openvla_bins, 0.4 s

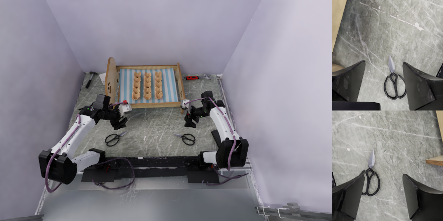R 122 58 933, -73 24 63, 18 -83 52, 66. L -253 60 908, 57 15 81, 38 82 -42, 66. Camera 974, 6 -51 -86

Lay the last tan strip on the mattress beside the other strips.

128 128 128 128 128 128 194 128 128 128 128 128 129 193
